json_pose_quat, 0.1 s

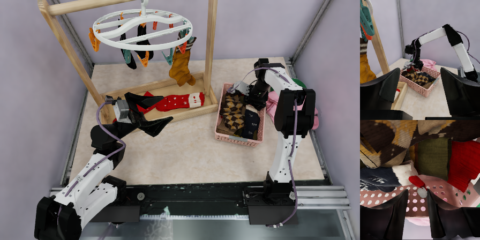R 413 -319 52, 4 9 -100, 97 -26 2, 37. L 218 96 355, 36 -85 39, -92 -39 2, 83. Camera -158 16 955, 48 4 -88, 0 -100 -4
{"right": {"position": [0.413, -0.319, 0.052], "rotation": [0.021, -0.793, -0.608, -0.044], "gripper": 0.037}, "left": {"position": [0.218, 0.096, 0.355], "rotation": [0.465, 0.463, -0.300, 0.692], "gripper": 0.083}}

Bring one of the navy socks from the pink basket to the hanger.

{"right": {"position": [0.418, -0.314, 0.049], "rotation": [0.022, -0.792, -0.608, -0.044], "gripper": 0.038}}
